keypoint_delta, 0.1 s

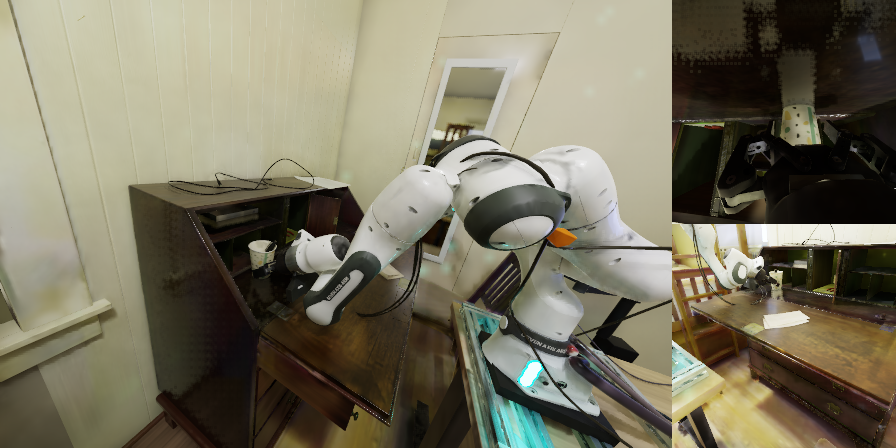R -175 410 623, -66 57 48, -58 1 -81, 88. Camera 435, 5 32 94, 99 -17 0

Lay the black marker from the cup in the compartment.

R501487503493495499498493506
